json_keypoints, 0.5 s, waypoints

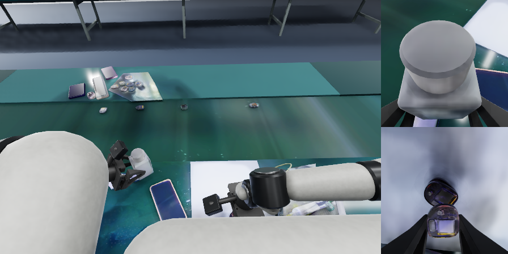R 267 -79 57, -3 -1 -100, 99 13 -3, 33. L 415 240 84, 49 -71 -51, -83 -56 0, 53. Base. Camera 63 58 630, 70 0 -71, -1 -100 -2
{"right": {"points": [270.6, -77.2, 176.7, 241.2, -82.2, 57.4, 293.8, -75.1, 56.0]}, "left": {"points": [356.6, 325.0, 144.4, 384.8, 219.0, 83.5, 445.3, 260.4, 83.6]}, "base": [0.0, 0.0, 0.000]}

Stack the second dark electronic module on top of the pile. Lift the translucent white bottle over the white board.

{"right": {"points": [259.2, -69.2, 156.5, 247.8, -71.7, 36.7, 267.6, -68.5, 36.4]}, "left": {"points": [370.1, 270.4, 145.3, 393.4, 167.8, 85.3, 424.2, 180.1, 85.3]}}
